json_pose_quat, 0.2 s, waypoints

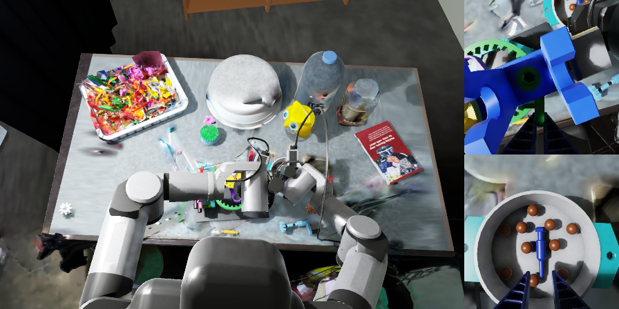R 520 -221 49, 46 0 -89, 1 -100 1, 24. L 396 -84 218, 29 -8 -95, -26 -97 0, 9. Camera 39 -12 1326, 40 0 -91, 5 -100 2
{"right": {"position": [0.520, -0.221, 0.049], "rotation": [0.002, 0.972, 0.006, 0.237], "gripper": 0.024}, "left": {"position": [0.396, -0.084, 0.218], "rotation": [0.020, 0.980, -0.129, 0.150], "gripper": 0.009}}

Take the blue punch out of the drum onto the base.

{"right": {"position": [0.530, -0.222, 0.032], "rotation": [-0.020, 0.971, 0.002, 0.237]}, "left": {"position": [0.397, -0.085, 0.227], "rotation": [0.017, 0.980, -0.126, 0.153], "gripper": 0.000}}
